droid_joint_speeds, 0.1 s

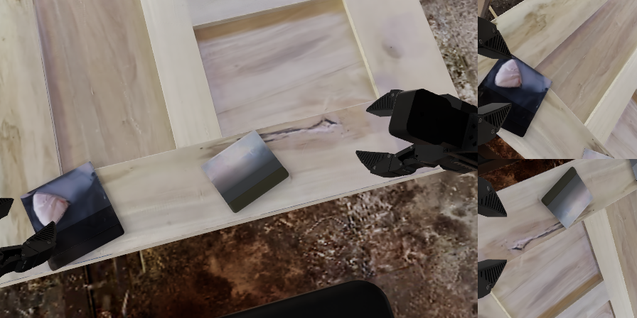R joints 9 -52 9 -157 -3 81 42, 346 -192 109, 40 33 -86, 85 -48 21, 58. L joints 27 49 23 -149 12 76 -44, 344 300 104, 44 -26 -86, -67 -73 -12, 60. Camera 163 48 797, 27 -7 -96, -25 -97 0

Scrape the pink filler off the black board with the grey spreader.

[-1.88, -0.09, 2.00, 0.25, -0.02, 0.34, 0.15, 0.57, -0.55, 0.60, -0.73, 0.03, 0.13, 0.36, 0.01, 0.55]
